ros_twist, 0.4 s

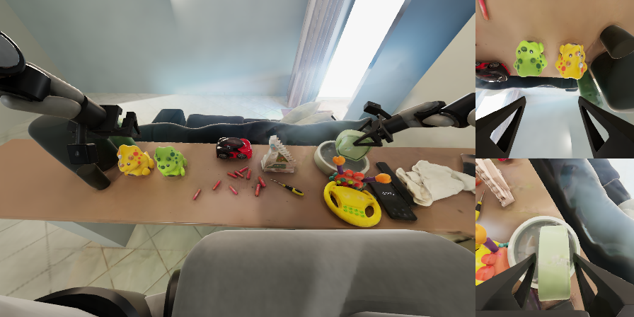R 522 -409 119, 30 49 -82, 86 -51 1, 63. L 408 387 228, 46 2 -89, -3 100 1, 90. Base. Camera 64 61 491, 69 -1 -73, 0 -100 0

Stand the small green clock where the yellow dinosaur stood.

right_twist: {linear: {x: 0.005, y: 0.007, z: -0.010}, angular: {x: 0.00, y: 0.00, z: 0.00}}
right_gripper: {position: 0.022}
left_twist: {linear: {x: 0.000, y: 0.000, z: 0.000}, angular: {x: 0.00, y: 0.00, z: 0.00}}
left_gripper: {position: 0.090}
cmd_vel: {linear: {x: 0.000, y: 0.000}, angular: {z: 0.000}}
